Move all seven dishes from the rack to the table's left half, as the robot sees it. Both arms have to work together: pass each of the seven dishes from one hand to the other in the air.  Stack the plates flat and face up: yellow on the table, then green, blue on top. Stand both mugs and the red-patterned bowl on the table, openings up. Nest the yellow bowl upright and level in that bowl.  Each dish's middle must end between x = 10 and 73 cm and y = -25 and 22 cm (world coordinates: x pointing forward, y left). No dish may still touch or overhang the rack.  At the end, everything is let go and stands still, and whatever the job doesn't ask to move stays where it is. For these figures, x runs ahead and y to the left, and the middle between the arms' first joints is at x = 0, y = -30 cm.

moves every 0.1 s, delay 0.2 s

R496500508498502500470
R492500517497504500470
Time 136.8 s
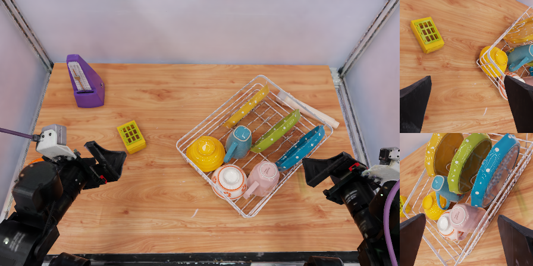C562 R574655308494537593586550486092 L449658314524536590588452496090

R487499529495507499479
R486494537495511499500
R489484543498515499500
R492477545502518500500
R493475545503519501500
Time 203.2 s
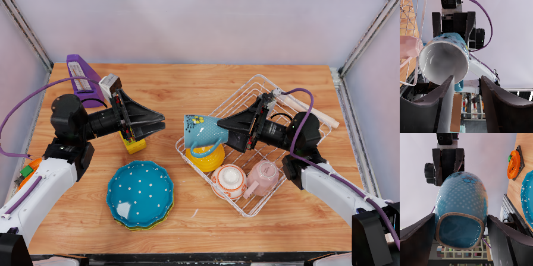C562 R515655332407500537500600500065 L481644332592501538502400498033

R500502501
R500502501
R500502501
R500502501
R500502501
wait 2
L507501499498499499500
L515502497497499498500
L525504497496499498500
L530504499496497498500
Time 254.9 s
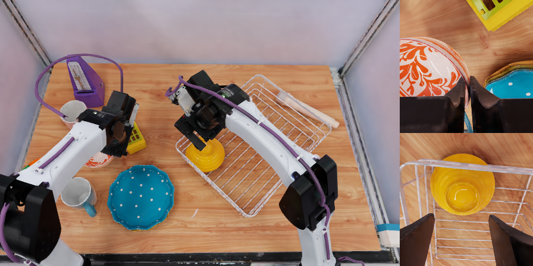C562 R506689343474593526564497576070 L441701335483593533595524481005

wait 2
R500509500 L500507500
R500519500 L500513500499500500495
R500531500 L500519500
R499534502500500502500 L501523501
R497529506502500504500 L501525502498500500495
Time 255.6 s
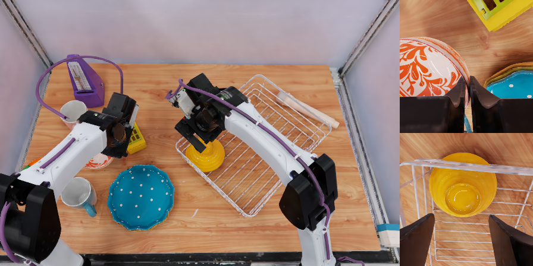C562 R507695341476594523564498576070 L441703334483593533595524481005

R495525508503500505500 L501527502
R492513508504500505500 L502521502497500499495
R492503507503500505500 L502515500
R493500504502499504494 L503510500
R493500503501499504494 L503509498497500498495
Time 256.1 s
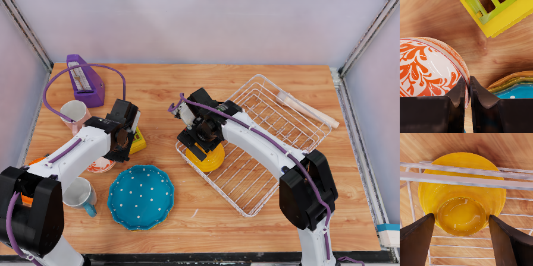C562 R508705341476594524564497576070 L441709334483593531595524481005

R493500503501499504490 L502509497497500498521
R493500503501499504490 L502509497496500498521
R493500502501499504460 L502509497496501498519
R494500502501499504460 L503509496496501498500
R494501502501499504460 L503509496496501498500
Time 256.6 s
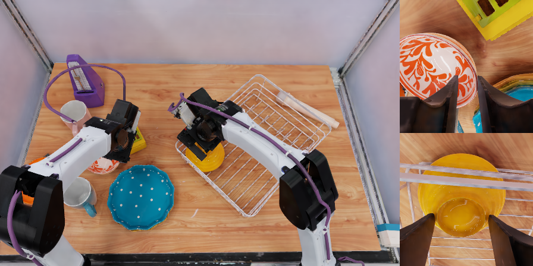C562 R508705342476594524564497576066 L441710335483593532595524481025

R497505500499500502460 L503509496496501498500
R497505500499500501460 L503509496496501498500
R497505500499500501460 L503507497497501498500
R497505500 L505494498
R497505500 L507482499
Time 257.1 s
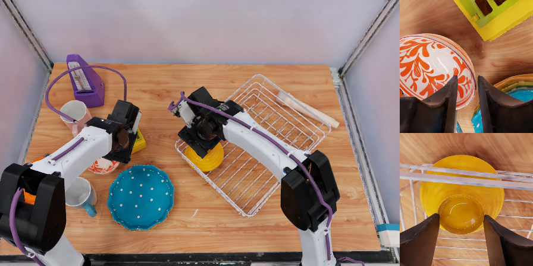C562 R507703342474593525564497577056 L441712334484594530595523480025

R497500501500500502490 L508468500499500495500
R498494502 L509454502500498491500
R502488501501500503490 L514447501501497484508
R507483500502500503490 L517444497501496479508
R515478498502500503490 L516446493500495478507
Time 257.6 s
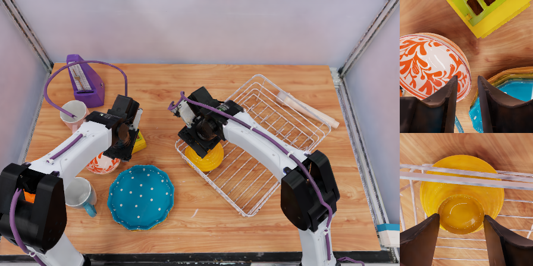C562 R507703342474593525564497577056 L445705335490595528596516479026

R523472496502500503490 L517449493500495479500
R522462495500502505490 L518454492500496480500
R517452496499503509490 L519456491499497480500
R507451494496505516490 L518456492500496480500
R500453492493506521490 L518453493501496480500
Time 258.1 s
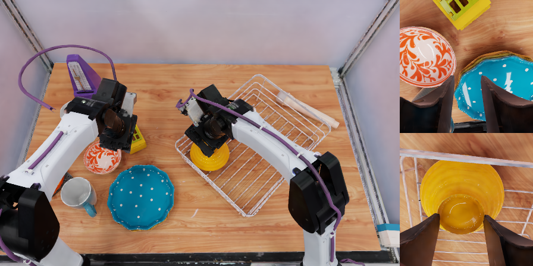C562 R513700342472593525566500575056 L450692335511596528598494484033

R495454493492509525490 L519452494502496480500
R493454493491510527490 L519451493502496480500
R491455491490510529490 L519451493502496480500
R489456490490510530490 L519452493501496480500
R488458488489510530490 L519452493501497479500
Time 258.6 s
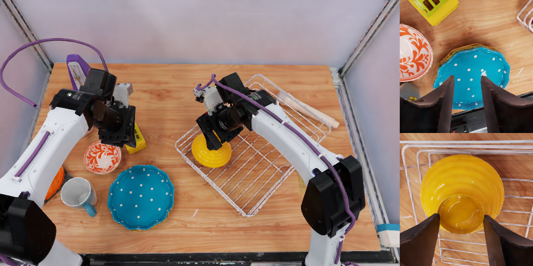C562 R515691342454587519571523566056 L456681335529592528596474488033

R487459489489510530490 L519451493501497479500
R485458489490510531490 L519451492502497479500
R485456490490510531490 L520449492502497479500
R485454490491510531490 L520448492502497479500
R484451492492509532490 L520447492502497479500
